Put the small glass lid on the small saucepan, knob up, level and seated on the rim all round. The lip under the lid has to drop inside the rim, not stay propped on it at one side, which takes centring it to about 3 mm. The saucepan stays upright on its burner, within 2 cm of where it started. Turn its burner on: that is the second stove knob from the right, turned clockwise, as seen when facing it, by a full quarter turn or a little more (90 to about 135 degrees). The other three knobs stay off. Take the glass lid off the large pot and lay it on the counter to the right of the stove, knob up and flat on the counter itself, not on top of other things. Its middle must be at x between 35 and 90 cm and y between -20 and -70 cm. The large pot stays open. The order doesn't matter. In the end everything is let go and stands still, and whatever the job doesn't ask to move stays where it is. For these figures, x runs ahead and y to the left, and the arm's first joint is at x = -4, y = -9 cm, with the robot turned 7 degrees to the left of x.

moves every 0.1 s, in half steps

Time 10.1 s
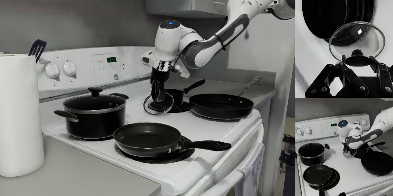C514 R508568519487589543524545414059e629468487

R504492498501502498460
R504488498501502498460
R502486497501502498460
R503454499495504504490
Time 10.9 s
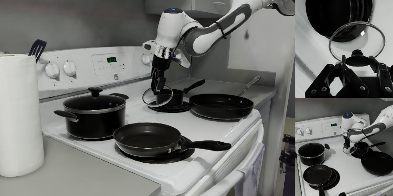C514 R507558520482592534518537409059e634464489

R583430624445520539490
R591462627446518537490
R590478617453518534490
R568486577464514527490
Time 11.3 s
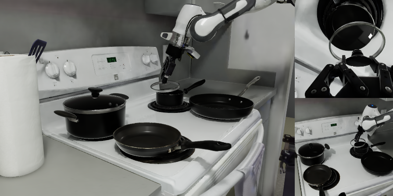C514 R520551544464593507502509400059e649457498

R545484544473510521490
R523482509484504511490
R508480491491502506490
R501480484
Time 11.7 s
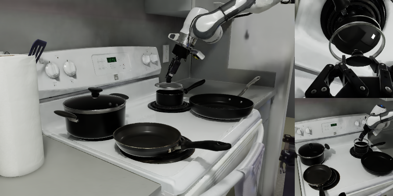C514 R524551549459591500499500400059e653456501

R499480483
R503482488
R502482492
R503484495
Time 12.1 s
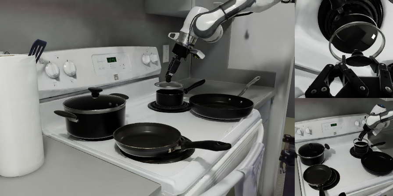C514 R523550547458591500499499400059e653456500

R504488498
R503496499
hold
R502504501
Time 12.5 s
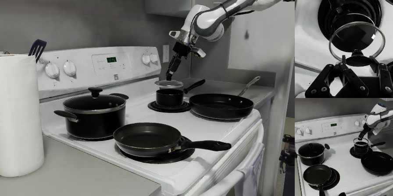C514 R524548547458591500499499400059e654455499

R501504503
hold
hold
hold
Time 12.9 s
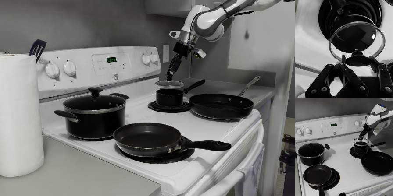C514 R524549547458591500499499400059e654455499

R496500500
R496500500
R496500500
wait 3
R503516507501500503490
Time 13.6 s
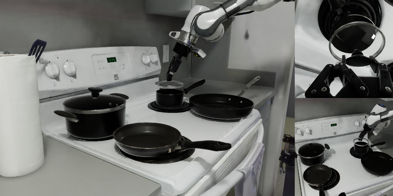C514 R524549547458591500499500400059e654455499

R507532511
R508542510
R507546504
R503538502
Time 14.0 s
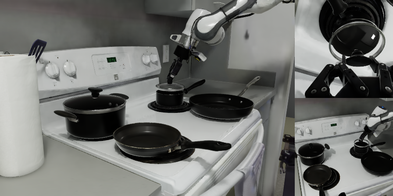C514 R525553548457590501498500400059e653455500

R500528500
R498518499
R498510499
R498508499
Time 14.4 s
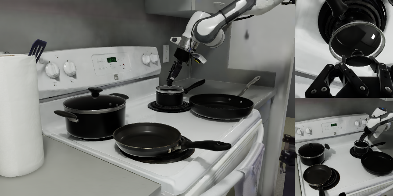C514 R525555548457590500498500400059e653456500

R500508500
R501508498
R501508498
R501506498
hold
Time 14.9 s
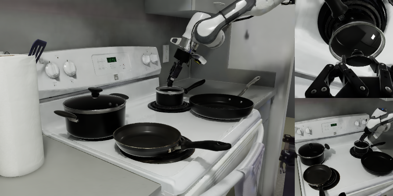C514 R525556548457590500499500400059e653456501

hold
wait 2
R498500499
R498502499
R499504502
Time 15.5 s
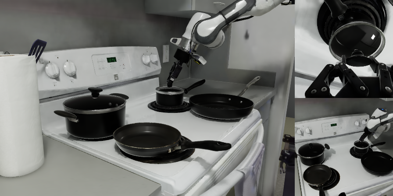C514 R525556548457590500499500400059e653456501

R501506503
R501508503
R501508503
R501510503
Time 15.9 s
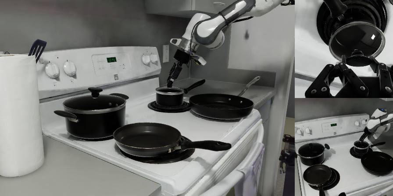C514 R525557548457590500499499400059e652456501

R501512503
R501512503
R502514504
R503510502
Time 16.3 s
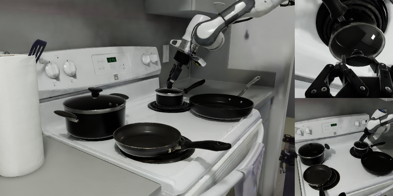C514 R525558548457590500499499400059e652457502

R503508502
R502504504
R502502504
R502502504
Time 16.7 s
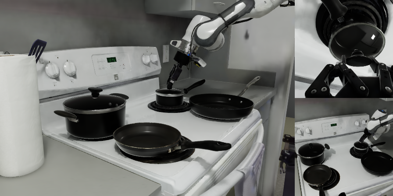C514 R525559548457590500499499400059e652457502

R502502504
hold
hold
R502500501500500500530
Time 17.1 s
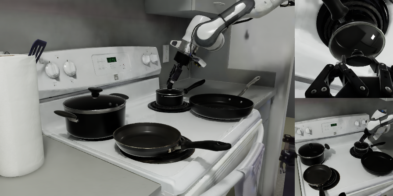C514 R525559548457590500499500400059e652457502

R500498500500500500530
R500498500500500500530
R501498498500500500521
R501498498500500500512
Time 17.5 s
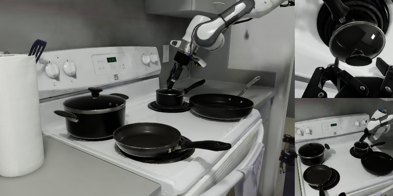C514 R525559548457590500499500400086e652457502

R501496498
R500470500501504503500
R499444502501510506500
R483408524503526514492
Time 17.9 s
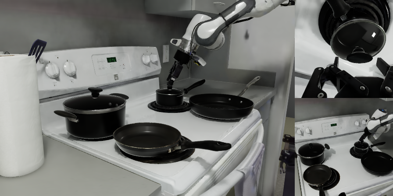C514 R524555550455589502497501400087e653456501

R470384545504540521492
R456376567507552528483
R448382581507558530490
R443392585507560530483
